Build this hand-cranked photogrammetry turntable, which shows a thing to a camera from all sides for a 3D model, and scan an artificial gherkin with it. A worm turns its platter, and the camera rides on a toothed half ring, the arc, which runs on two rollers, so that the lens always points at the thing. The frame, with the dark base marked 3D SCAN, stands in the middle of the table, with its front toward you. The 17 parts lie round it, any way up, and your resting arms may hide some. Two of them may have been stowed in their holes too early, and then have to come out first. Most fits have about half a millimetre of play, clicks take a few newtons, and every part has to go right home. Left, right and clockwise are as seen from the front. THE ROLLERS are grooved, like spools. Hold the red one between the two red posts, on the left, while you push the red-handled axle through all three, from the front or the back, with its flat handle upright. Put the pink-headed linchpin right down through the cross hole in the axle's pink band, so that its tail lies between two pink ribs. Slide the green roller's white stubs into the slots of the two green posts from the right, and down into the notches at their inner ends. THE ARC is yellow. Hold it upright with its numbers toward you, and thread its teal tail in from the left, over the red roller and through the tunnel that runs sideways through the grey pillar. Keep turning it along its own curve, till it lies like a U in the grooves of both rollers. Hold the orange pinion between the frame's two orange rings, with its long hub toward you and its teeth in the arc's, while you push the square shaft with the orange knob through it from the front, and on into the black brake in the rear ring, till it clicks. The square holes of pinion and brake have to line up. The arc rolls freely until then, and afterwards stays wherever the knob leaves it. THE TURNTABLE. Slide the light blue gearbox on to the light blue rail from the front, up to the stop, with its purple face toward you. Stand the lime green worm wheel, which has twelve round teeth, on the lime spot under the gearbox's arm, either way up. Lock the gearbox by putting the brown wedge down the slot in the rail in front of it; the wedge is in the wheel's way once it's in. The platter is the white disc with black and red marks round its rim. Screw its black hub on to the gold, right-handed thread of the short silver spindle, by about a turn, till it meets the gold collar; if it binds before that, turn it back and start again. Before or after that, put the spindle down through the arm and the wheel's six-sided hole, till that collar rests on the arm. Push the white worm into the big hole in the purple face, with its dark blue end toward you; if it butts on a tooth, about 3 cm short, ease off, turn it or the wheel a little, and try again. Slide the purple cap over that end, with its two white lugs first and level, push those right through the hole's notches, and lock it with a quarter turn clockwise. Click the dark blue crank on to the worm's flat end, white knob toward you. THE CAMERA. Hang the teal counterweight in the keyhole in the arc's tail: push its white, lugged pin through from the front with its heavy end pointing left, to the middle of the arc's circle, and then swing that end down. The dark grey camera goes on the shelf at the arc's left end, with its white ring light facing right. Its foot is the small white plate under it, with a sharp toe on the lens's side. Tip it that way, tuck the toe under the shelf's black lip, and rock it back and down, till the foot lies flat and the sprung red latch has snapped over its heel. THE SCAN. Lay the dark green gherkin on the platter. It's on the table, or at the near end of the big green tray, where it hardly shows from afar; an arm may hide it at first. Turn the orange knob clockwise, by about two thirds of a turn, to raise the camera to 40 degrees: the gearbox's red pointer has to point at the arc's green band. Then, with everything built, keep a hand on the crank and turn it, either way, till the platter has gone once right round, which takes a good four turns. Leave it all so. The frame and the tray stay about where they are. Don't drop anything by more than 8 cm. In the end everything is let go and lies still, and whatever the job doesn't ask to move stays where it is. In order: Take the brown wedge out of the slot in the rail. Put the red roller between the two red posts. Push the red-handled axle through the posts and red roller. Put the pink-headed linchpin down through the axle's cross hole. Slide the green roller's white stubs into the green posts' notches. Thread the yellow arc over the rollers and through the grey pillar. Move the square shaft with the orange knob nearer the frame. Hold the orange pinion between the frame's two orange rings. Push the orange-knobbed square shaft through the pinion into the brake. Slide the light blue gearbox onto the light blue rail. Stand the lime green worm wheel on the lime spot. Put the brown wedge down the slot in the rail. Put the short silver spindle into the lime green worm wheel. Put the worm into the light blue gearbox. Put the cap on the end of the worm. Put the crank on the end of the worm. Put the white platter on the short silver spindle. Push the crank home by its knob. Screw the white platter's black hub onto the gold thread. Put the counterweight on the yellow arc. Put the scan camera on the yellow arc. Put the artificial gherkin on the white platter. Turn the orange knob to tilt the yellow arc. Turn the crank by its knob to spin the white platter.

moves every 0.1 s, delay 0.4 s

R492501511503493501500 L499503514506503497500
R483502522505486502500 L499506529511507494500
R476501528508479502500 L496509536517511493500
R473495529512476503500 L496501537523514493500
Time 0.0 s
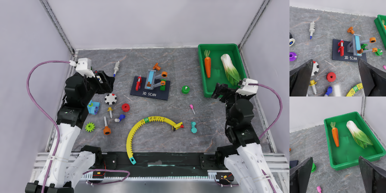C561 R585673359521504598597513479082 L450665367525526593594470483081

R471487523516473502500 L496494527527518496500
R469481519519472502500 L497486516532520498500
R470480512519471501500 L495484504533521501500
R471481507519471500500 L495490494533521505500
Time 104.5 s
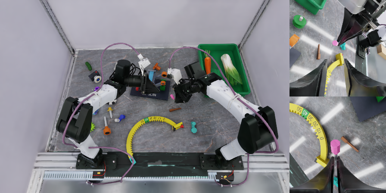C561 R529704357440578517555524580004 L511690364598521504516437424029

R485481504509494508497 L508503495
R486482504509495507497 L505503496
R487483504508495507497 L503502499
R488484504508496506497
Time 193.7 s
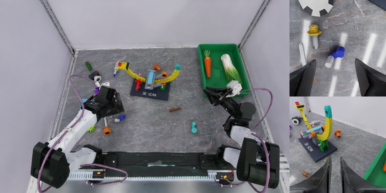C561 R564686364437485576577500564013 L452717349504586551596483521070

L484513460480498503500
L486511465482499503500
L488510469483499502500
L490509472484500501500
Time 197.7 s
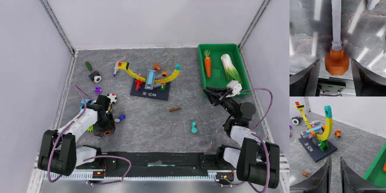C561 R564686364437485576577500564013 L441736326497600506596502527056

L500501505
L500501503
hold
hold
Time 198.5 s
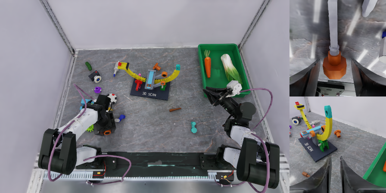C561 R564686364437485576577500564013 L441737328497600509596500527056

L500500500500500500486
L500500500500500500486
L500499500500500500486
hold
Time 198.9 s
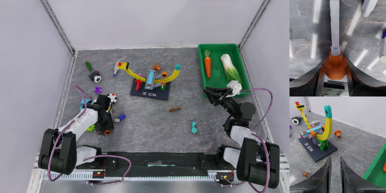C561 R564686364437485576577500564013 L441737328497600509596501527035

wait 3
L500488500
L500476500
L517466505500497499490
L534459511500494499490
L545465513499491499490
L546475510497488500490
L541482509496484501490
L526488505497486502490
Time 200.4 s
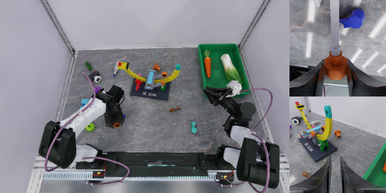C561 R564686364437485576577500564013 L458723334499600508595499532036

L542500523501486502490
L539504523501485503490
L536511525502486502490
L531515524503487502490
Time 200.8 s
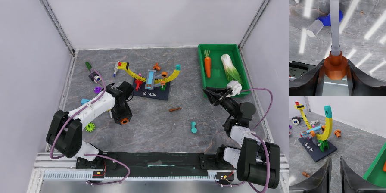C561 R564686364437485576577500564013 L469722339498600507591499541036

L525516522503489501490
L523513522504491500490
L519507519505493500490
L514506515505495499490
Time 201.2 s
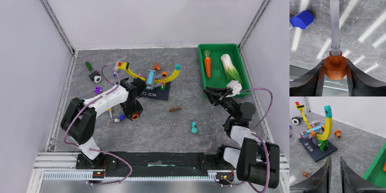C561 R564686364437485576577500564013 L479726344494600504586503550036

L509508512505496500490
L507509511504496500490
L505511509503497501490
L503509507502497501490
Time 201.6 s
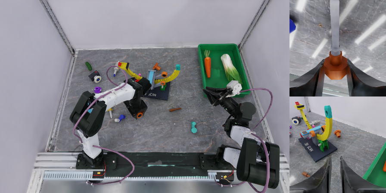C561 R564686364437485576577500564013 L484730349494600505583503556036

L502509504502498501490
L502509503502498501490
L501512501
L501513501
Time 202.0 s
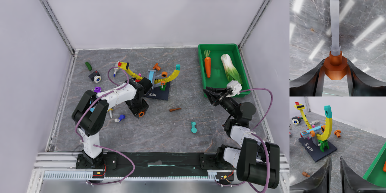C561 R564686364437485576577500564013 L485733351495600507582501557036

L501510501
L501507501
L501504501
L500504500
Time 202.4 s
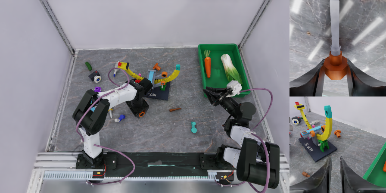C561 R564686364437485576577500564013 L485735351495600507582500557036

L500503499
L500503499
L499503500
L499503500
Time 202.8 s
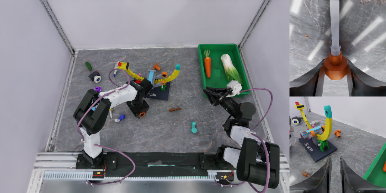C561 R564686364437485576577500564013 L486736351496600508582499557036

hold
hold
hold
hold
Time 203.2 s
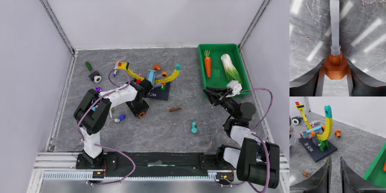C561 R564686364437485576577500564013 L485736352494600508581500558036

L501499499500500500514
L501499500500500500505
L500499500
L500499500500500500495
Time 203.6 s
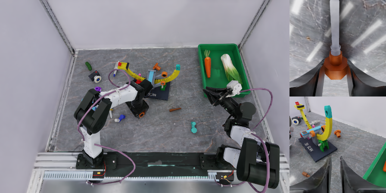C561 R564686364437485576577500564013 L485737352494599508581500559036

hold
hold
hold
hold
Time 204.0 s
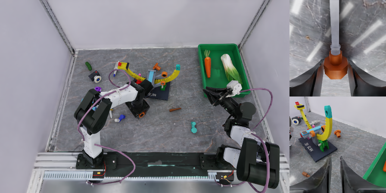C561 R564686364437485576577500564013 L485737351494599508581500559040

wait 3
R497498514499498499540 L501492499
R493497529498495498540 L502484498
R490494542497494497532 L503476498
R491493534499494497506 L503476499
R489497531499495497500 L503472501502500497500
R488502533499495497500 L502469502503500496500
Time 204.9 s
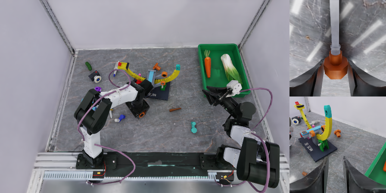C561 R564686366436486576577500564052 L485737351493599508581501559040

R483505541497494496500 L503464503503500495500
R487504532498495497500 L504468504503500495500
R487505531499496496500 L505469506504500491500
R485508533499496496500 L506471507505501488500
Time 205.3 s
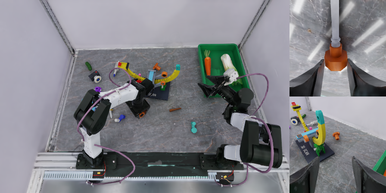C561 R562685378432489572573501569057 L486733350493599507581502558040

R480512540498495496500 L507468509507501484500
R484510531498496497500 L506473508506501486500
R483512528498496496500 L504475510507503485500
R482514528498496496500 L504477511508504485500
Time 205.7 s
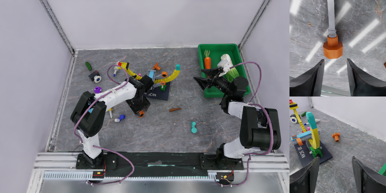C561 R558687388428493569569501573057 L487726352497599511581496558040

R476516535499495496500 L504476513510506484500
R480515527498496497500 L505477513509505486500
R480518525498496496500 L505475514511506486500
R479518525499496496500 L505476515512507485500
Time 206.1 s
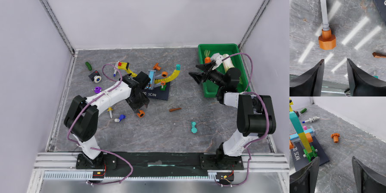C561 R553691398424496565565501576057 L488720354507598516580485558040

R474520530500495496500 L503474516514507484500
R478519522499496497500 L503476514512506487500
R477522519498496496500 L504474516514507487500
R476521520499496496500 L503474516515508487500
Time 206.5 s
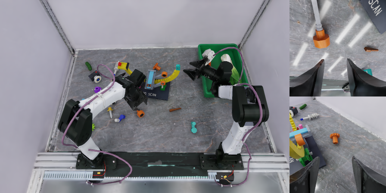C561 R548696407421500561561501579057 L488715356517596523579473555040

R471523525500495496500 L501473517517508486500
R476521518499496496500 L501475515515507488500
R475525515498495496500 L502473516516508488500
R475525515499495496500 L502473516518509489500
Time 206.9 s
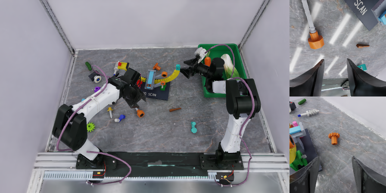C561 R541703414419503558558501581057 L487711359526592530578462550040

R470527519500494496500 L499473517519509488500
R475524512499495497500 L500475515517508490500
R474527509499495496500 L500472516518508490500
R473526510500495496500 L500471516520508490500
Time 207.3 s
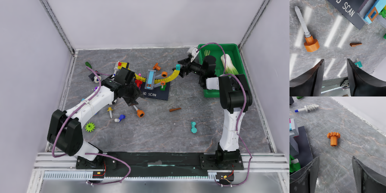C561 R535710420416506554554501584057 L486707362534586538576451543040

R469529514501495496500 L497470516521509490500
R474525509500495497500 L498472515519508491500
R483517502499497497500 L497468517523509491500
R492505500 L494466518527510491500
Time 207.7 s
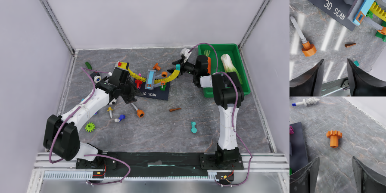C561 R528719424414510550551501586057 L484703365540579545574442535040

R496496502 L489463519531510492500
R495495502 L488457521535510492500
R495494502 L488455521537511494500
R495494501 L487456519538511495500
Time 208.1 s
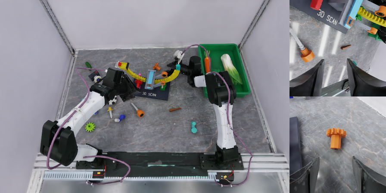C561 R522727425413513547548501588057 L481700367546571553572435524040

R495496500 L485457517538511497500
R497498499 L484457515539510499500
R498498500 L483457512540510501500
R500498500 L482457510541509502500
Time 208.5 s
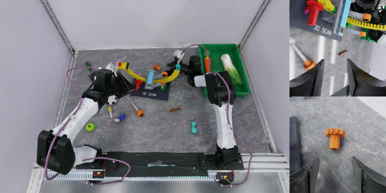C561 R522726426413513547548500588057 L476694372551554566569428506040

R501497501 L481459508541509504500
R501498500 L480460506541509505500
L479461503541508508500
L478462500541508509500
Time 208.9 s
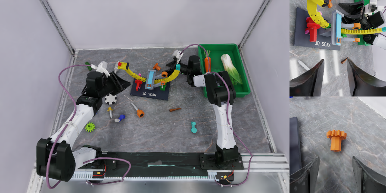C561 R521726426413513547547499588057 L469689375554536576569429485040

L478465497541507511500
L477467494541507513500
L477472491540507515500
L476474488539507517500
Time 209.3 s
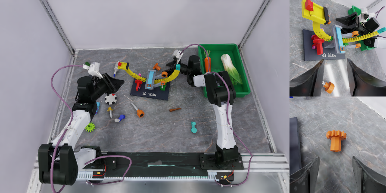C561 R521726426413513547547499588057 L461685377555518582571438466040

L476480483538507519500
L477486481536507521500
L485489483529507518500
L490493484524507517500
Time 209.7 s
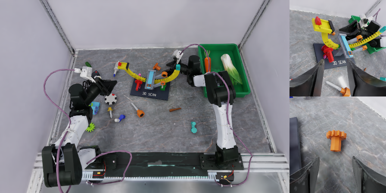C561 R521726426413513547547499588057 L452683376555501584575454452040

L494494484521507515500
L493497484518506514500
L494499486515505513500
L496497488514504512500
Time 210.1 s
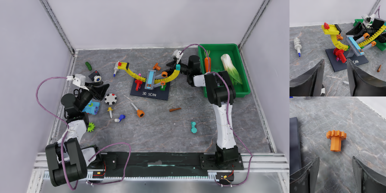C561 R521726426413513547547499588057 L444684373557490582578474443040

L496498489513504511500
L496500490511503510500
L495501491510503510500
L495499490510503510500
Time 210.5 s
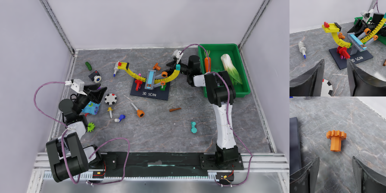C561 R521726426413513547547499588057 L442685370560487579578484439040

L496499492509502509500
L498498493508502508500
L500497494507502507500
L500497496506501506500
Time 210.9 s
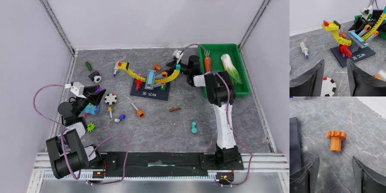C561 R521726426413513547547499588057 L441686368562486577577490437040

L499498496506501505500
L499498496505501505500
L499498497505501504500
L500498498503501503500
